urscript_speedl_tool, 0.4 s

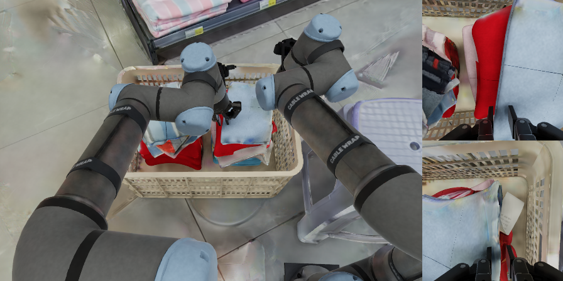R 190 822 498, -21 98 -1, 98 21 1, 22. L 31 821 421, 21 98 0, 98 -21 1, 22. Camera 1164, -1 92 40, 100 1 0

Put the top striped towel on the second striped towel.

speedl(in_tool([-0.001, -0.011, -0.053, 0.01, 0.00, 0.00]), a=5) # right
rq_move(133) # right
speedl(in_tool([-0.002, 0.011, -0.053, 0.02, 0.01, 0.00]), a=5) # left
rq_move(133) # left
